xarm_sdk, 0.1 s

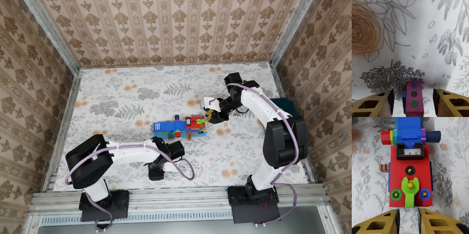R 309 -141 140, 0 62 -79, 100 1 1, 19. L 116 98 20, 0 17 -99, -100 -7 -1, 39. Camera -138 -9 939, 49 1 -87, -3 -100 -2
right.set_servo_cartesian([308.5, -140.6, 140.3, 179.5, -38.2, 90.7])
right.set_gripper_position(178)
left.set_servo_cartesian([115.8, 97.6, 20.0, -179.5, 9.9, -85.9])
left.set_gripper_position(361)

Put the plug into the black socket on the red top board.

right.set_servo_cartesian([308.6, -140.6, 140.4, 179.5, -38.1, 90.6])
right.set_gripper_position(169)
left.set_servo_cartesian([115.9, 97.1, 19.5, -179.9, 9.6, -86.4])
left.set_gripper_position(358)
